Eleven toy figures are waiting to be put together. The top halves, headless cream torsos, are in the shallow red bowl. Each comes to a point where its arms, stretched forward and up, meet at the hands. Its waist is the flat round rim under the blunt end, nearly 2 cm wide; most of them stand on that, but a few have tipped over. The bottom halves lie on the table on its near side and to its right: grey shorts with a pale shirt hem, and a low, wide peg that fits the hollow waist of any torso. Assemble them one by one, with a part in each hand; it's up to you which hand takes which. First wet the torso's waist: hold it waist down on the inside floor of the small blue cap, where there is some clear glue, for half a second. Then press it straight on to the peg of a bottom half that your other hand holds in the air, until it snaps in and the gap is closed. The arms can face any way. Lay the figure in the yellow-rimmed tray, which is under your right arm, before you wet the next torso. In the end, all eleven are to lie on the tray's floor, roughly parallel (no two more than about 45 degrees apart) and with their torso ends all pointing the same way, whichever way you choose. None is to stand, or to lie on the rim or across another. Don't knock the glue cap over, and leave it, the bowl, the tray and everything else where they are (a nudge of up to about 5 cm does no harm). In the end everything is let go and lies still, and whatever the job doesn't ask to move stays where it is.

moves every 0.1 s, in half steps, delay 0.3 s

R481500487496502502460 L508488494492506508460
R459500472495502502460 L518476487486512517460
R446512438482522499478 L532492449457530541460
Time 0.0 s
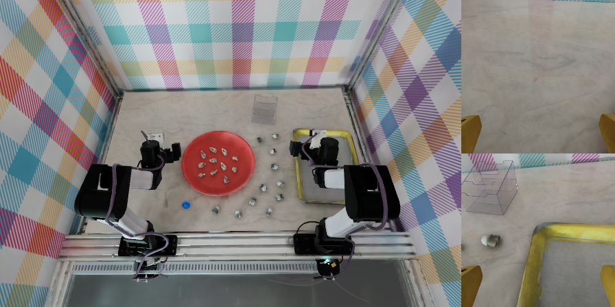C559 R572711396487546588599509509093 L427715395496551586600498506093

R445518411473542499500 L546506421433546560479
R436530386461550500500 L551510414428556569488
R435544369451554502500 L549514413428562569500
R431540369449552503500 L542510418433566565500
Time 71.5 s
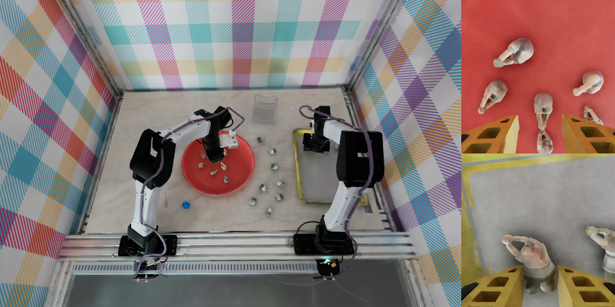C559 R582729394504598522599500484023 L480722384503600504534502406033

hold
hold
hold
hold
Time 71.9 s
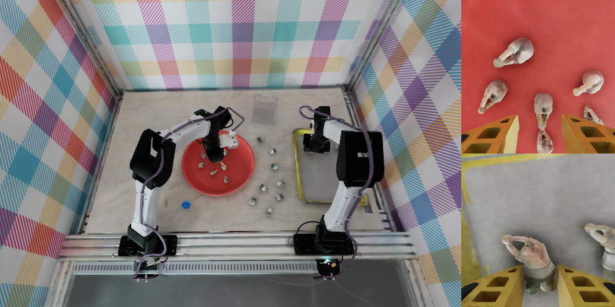C559 R582729394504598521599500483023 L480722384503600504534502406033

R500498504
R500498504
R500498504
R500498504
R500498504
R500498504
R500498504
R500498504
R500498504503498501521 L497510499499504503500
R500498504503498501521 L497522499497508503500
R499498503501498502518 L496532495493510505500
L495544493492508506500
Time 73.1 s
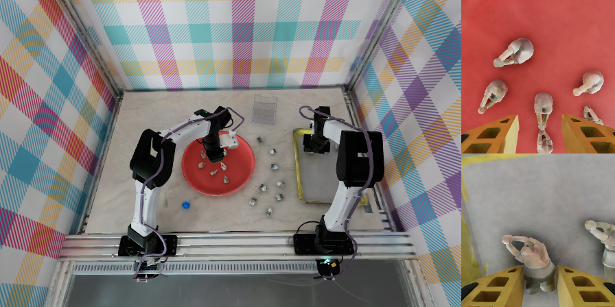C559 R582730393504598520599500483023 L480722384503600504534502406033

L494548492490506507500
L493554490488504507500
L493554488486504508500
L493554488488502507500
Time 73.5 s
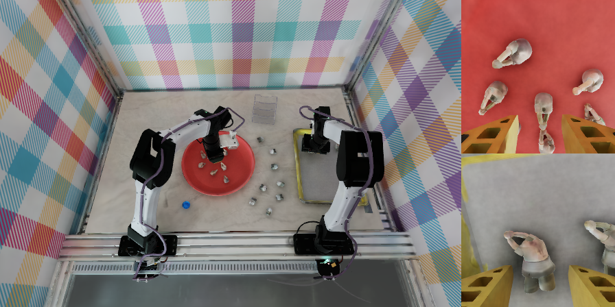C559 R582730393504598520599500483042 L480722384503600504531503405033

L493546490490502507500
L494542492492502506500
L494540492492502506500
L494540492492500506500
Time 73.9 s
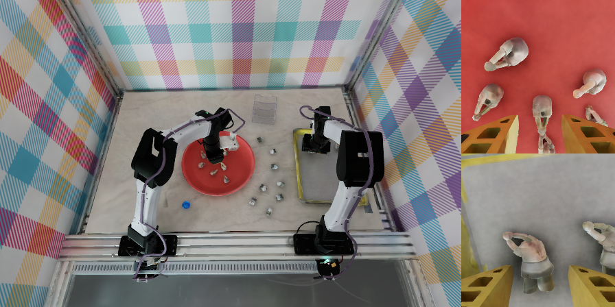C559 R582729393504598520599500483042 L480724384502600502530502405033

L494536492492500506500
L495524493493500505500
L499508498
hold
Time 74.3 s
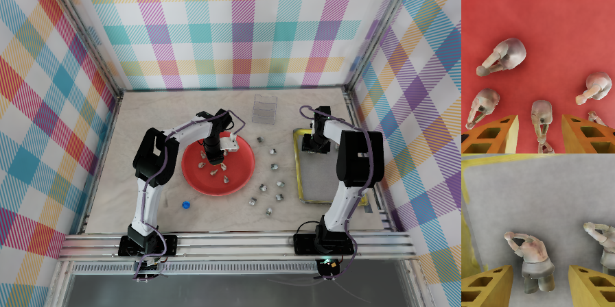C559 R582729393503598520599500484042 L479727383500600500529500404033

L501496502
L501496502
hold
hold
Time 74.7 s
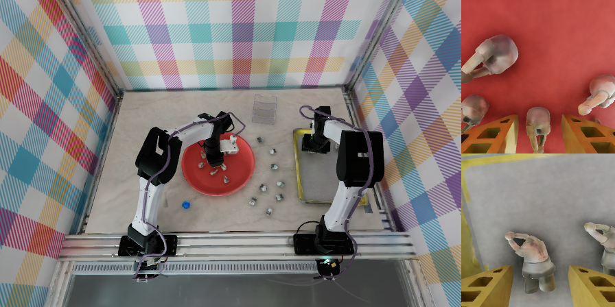C559 R582729393503598520599500484042 L479729382499600498529498404033

hold
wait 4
L498500496
L498500495
L498500496
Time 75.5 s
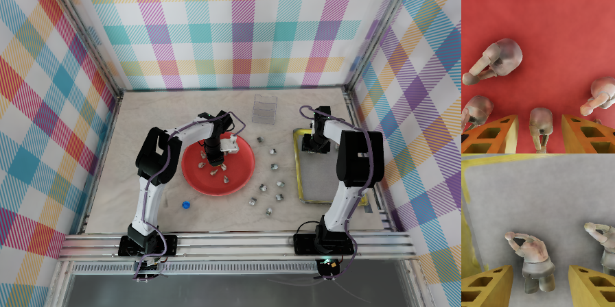C559 R582729393503598520599500484042 L479729383499600499529499404033

hold
hold
hold
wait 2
R501478506508502499500 L500500500502500499467
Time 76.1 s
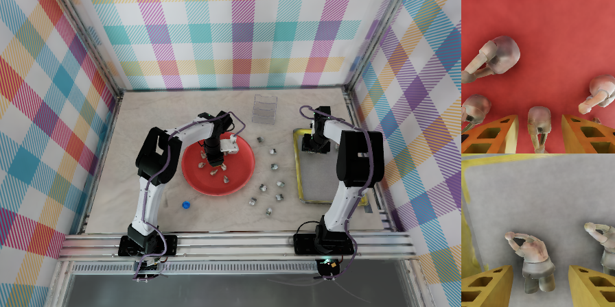C559 R582729393503598520599500484042 L479729383499600498529498404033

R501454513514502498500 L500500500502500499467
R480428480511504500500 L500500500502500499484
R459402446506506499500 L498500501502500499484
R429410404511522500509 L500500500500500500484
R409446368511536500509
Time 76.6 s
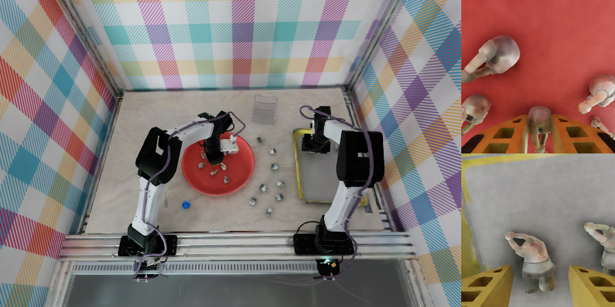C559 R582729394503598521599500484042 L479729383499600498529498404017

R404490343507546501505 L505476507507500495490
R416506349511550500500 L507452512513500490490
R424506363517554499500 L490410483508486494490
R427500370522554501500 L474370450505474496490
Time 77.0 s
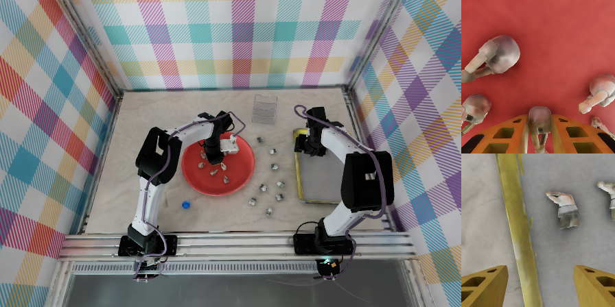C559 R569716382503596528598503480050 L479729383499600498529498404017

R432500366520552500500 L448372403506440493490
R441504358517550499500 L424402363503408492490
R441508362515542500500 L414452341500398491490
R439510372516534502500 L427480351503400488490
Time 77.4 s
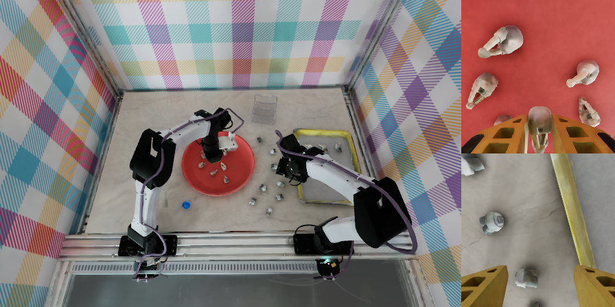C559 R550717359505594532594506468050 L477719380501600501536501407017

R455516398514526498500 L437510364506412489490
R468526418511520491500 L443528376508422488490
R490530458512520493500 L465552417511440486490
R503526488514518496500 L483568453513456485490
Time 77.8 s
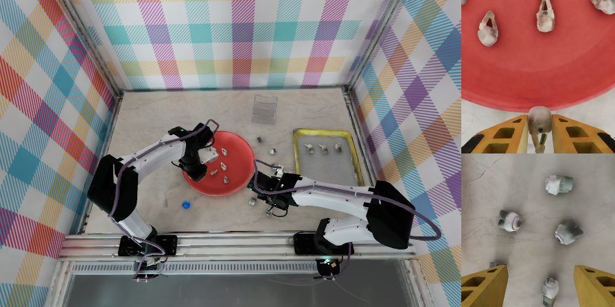C559 R533718335503593536593511464050 L462712353500600500572499431017

R511514506515516500500 L500564485510472489490
R514508511513510499500 L508552499508484492490
R517506510512508497500 L517524514509490491490
R518506507511506495500 L518512516509494491490
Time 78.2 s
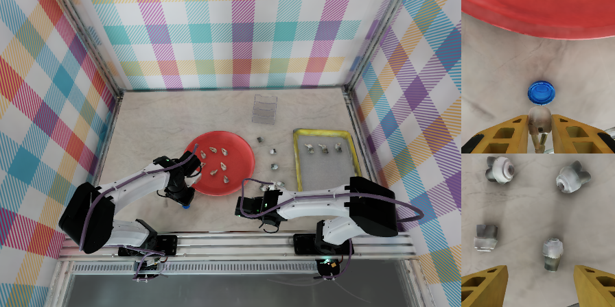C559 R528722326508593535591508460050 L452722335500600498588499453017

R518506507511504495500 L516504512508496492490
R518506507509504496500 L512502508507498495490
R518506505507502497500 L511502506505498496490
R510502502505502498500 L509502505505500496490
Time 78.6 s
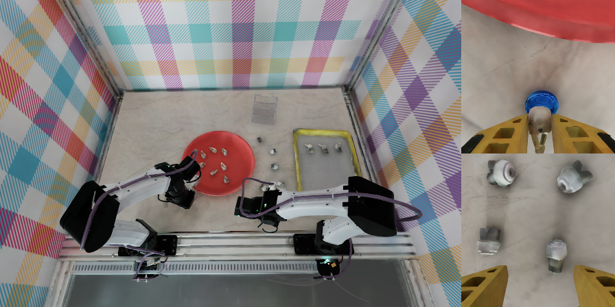C559 R528723327508593537590509457050 L452726335501600500590499457017

L506502504
L505500502
L505498502
L503498503
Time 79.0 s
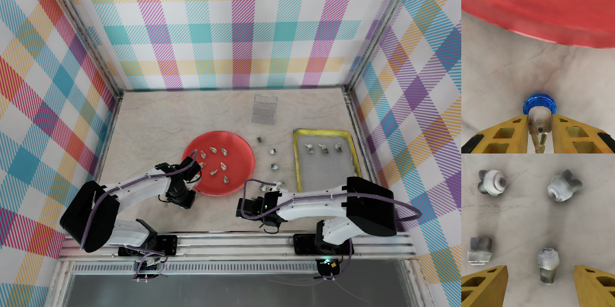C559 R530724328510591539589509456050 L453726335502600501591499458017

hold
hold
hold
hold
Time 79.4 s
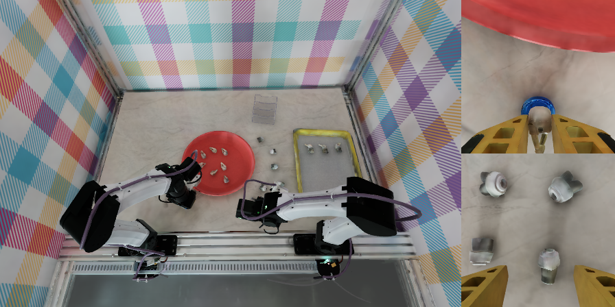C559 R530724328510591540589510456050 L453727335503600502591498458017

R502510499495500498500 L497504497496500502490
R504522498489500496500 L495510493495500504490
R503532497488500492500 L492514492492500506490
R506542493484498489500 L491518491491500509490
R507540490486498489500 L491520489489500509490
R507534490487498490500 L491518491491500509490
R507526490490498491500 L495512493493500505490
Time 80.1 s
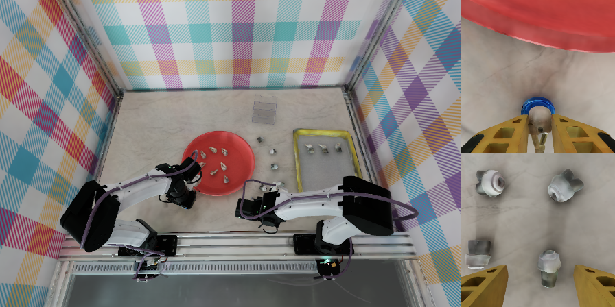C559 R530726328512591539589507455050 L453727335502600501591499458017

R508520492490498493500 L496510495495500504490
R506514493491498495500 L496508495
R506512493492498497500 L496508495
R506512493492498497500 L496508495
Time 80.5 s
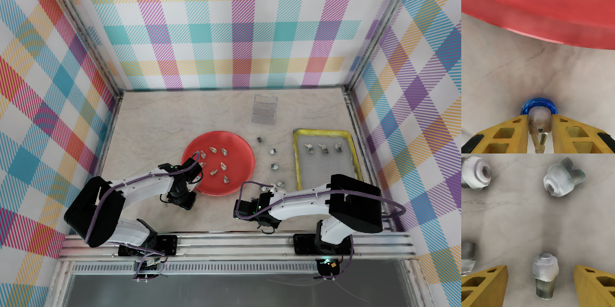C559 R531729327516592537589503454050 L453729335500600499591499458017

R506512493492498497500 L496508495
R507510495492498497500 L496506495
R505506496495498498500 L497504497
R501504497 L497504497
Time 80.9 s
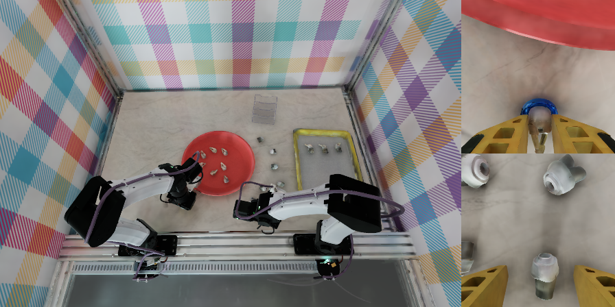C559 R531730327516592536589502455050 L453729335500600499591499458017

L497504497
L497504497
L497504497
L497504497
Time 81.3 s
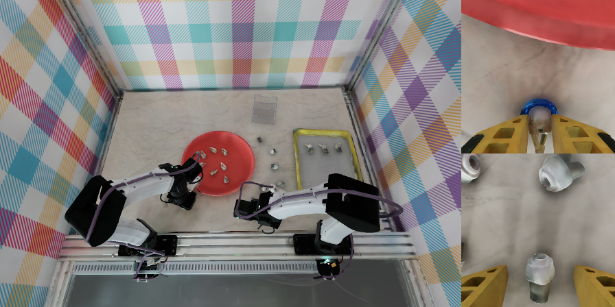C559 R531731326517593533589500455050 L453729334500600498591500458017

R500500500500500500460 L497504497
R500498500500500500460 L497504497
R500498500500500500467 L497504497
R500500500500500500480 L497504497
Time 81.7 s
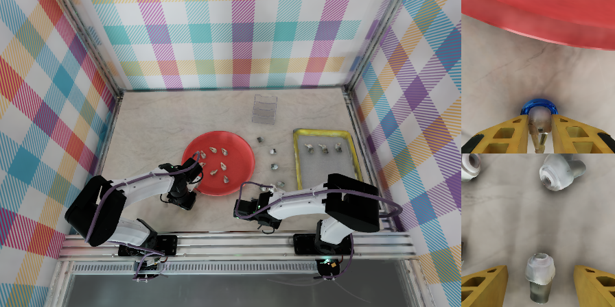C559 R531731326517593533590500455041 L453729334500600498591500458017

R500500500500500500480 L497504497
R500500500500500500480 L497504497
R502500499 L497504497
R502500499 L497504497
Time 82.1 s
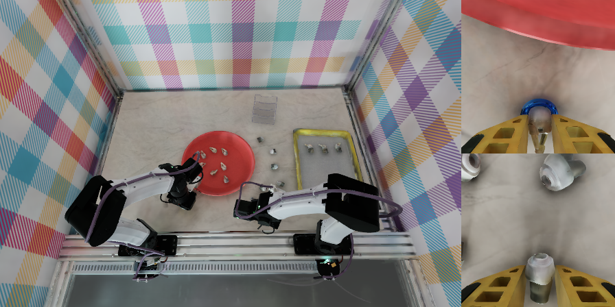C559 R531731326517593533590500455021 L453729334500600498591500458017

L497504497
R500500500 L497504497
R495474504504500509490 L503490503505500496490
R489448509507500521490 L509478511511500491490
R482424519507482516490 L509462511511500491490
R484408527505462507490 L507448512510500493490
R477424543513430499490 L511432506499502494490
R463436556522402499490 L516418502488504497490
R427432572544398520490 L552412510475512483490
R390426584560402541490 L583418509461520471490
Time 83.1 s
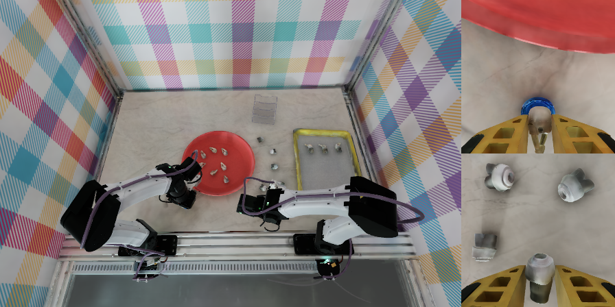C559 R529723329506593536593508464021 L453726336502600502591499458017

R381424581565408548490 L600430513452526465490
R380416575570410550490 L603436516449528459490
R390404568578416547490 L602430523452526456490
R396390566586420547490 L602426527453524453490
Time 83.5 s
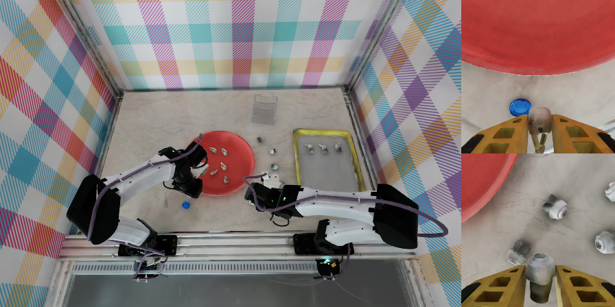C559 R524717337482587547598515509021 L464714341510599494588488454017

R407390567589430544490 L602426533460520454490
R420396566590440539490 L601426536463518455490
R432424559578452527490 L595432537473516459490
R442446552565460519490 L591436538481514462490
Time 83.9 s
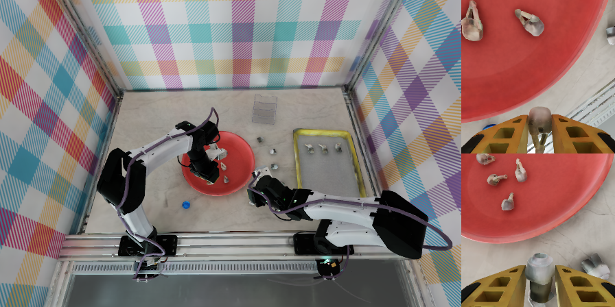C559 R515715346452569555585519550021 L481707351527593474578463449017

R450448544552470519490 L573456516485512472490
R458444538541478519490 L559474496485510480490
R462434528534486522490 L536492478485508487490
R467434519525490522490 L528500470487506490490
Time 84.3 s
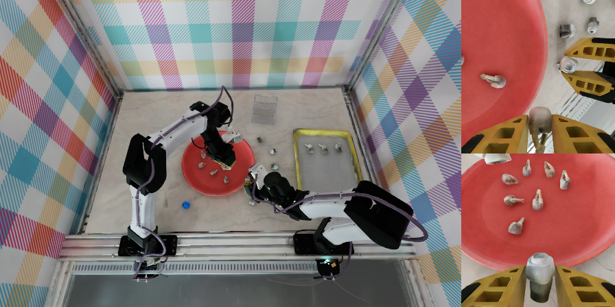C559 R511717354439554558572505569021 L497700362541585466566447448017

R472440515520492520490 L519496474490504491490
R475448513517494519490 L513494481490502493490
R477448512514496518490 L510492489492502492490
R477450512514496518490 L511490491494500492490
